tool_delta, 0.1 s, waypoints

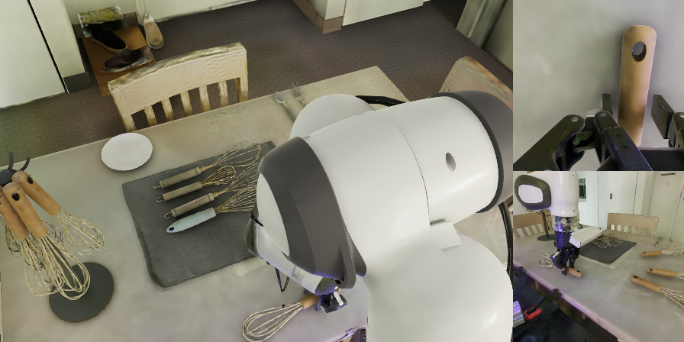R 127 940 411, -9 100 -4, 49 0 -87, 41. Camera 958, 0 77 63, 100 0 0

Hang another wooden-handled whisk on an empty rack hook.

R500500500500500501501
